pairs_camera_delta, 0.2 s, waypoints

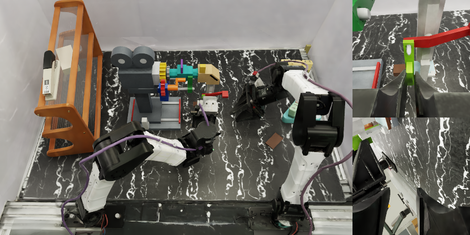R 213 -11 945, -78 31 54, 61 55 57, 37. L 95 -39 949, 5 -84 54, 100 4 -4, 8. Camera 921, -4 -52 -85

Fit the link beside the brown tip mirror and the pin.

R: position x=-1 y=+0 z=+0 rotation rx=-0.6 ry=+0.2 rz=-0.1 grip=+1 | L: position x=-5 y=-7 z=+2 rotation rx=+0.5 ry=-1.1 rz=-0.7 grip=-8
